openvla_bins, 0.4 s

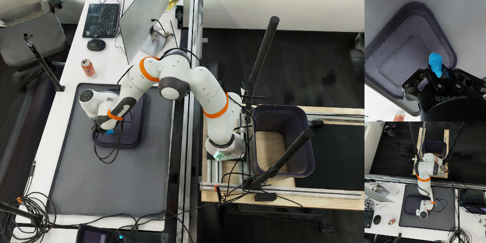R -424 40 1546, 3 46 89, -66 68 -33, 35. Camera 1468, 0 -46 -89

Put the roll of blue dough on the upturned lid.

129 82 162 128 154 179 1
